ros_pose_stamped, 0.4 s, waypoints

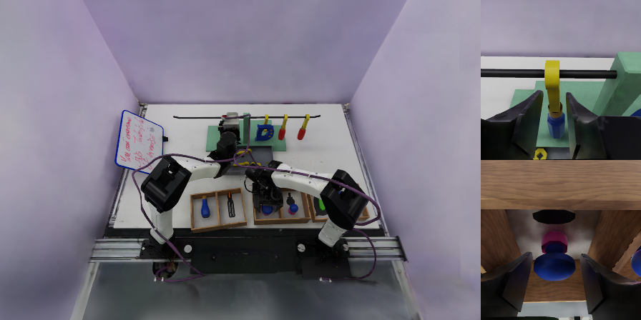R 149 -97 41, 1 -4 -100, 4 -100 4, 59. L 478 55 189, 100 0 0, 0 -100 0, 29. Camera -165 7 950, 52 1 -86, 0 -100 -1
right_pose: {position: {x: 0.1493, y: -0.0966, z: 0.0408}, orientation: {x: 1.000, y: 0.018, z: 0.002, w: 0.020}}
right_gripper: {position: 0.0586}
left_pose: {position: {x: 0.4781, y: 0.0550, z: 0.1888}, orientation: {x: -0.707, y: 0.002, z: -0.707, w: 0.001}}
left_gripper: {position: 0.0288}

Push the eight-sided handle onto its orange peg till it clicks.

right_pose: {position: {x: 0.1537, y: -0.0916, z: 0.0991}, orientation: {x: 0.999, y: 0.033, z: 0.029, w: -0.002}}
right_gripper: {position: 0.0585}
left_pose: {position: {x: 0.4786, y: 0.0547, z: 0.1898}, orientation: {x: -0.706, y: 0.005, z: -0.708, w: 0.003}}
left_gripper: {position: 0.0276}
